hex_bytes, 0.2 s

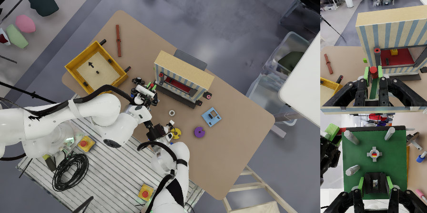R -103 1073 125, -51 1 86, 1 100 0, 45. L -44 978 231, 41 50 76, 88 -1 -47, 17. Camera 1267, 0 99 14, 100 0 0

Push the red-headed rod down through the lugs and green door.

7FF7FE802800800800F0487A8027BC800800800FFF
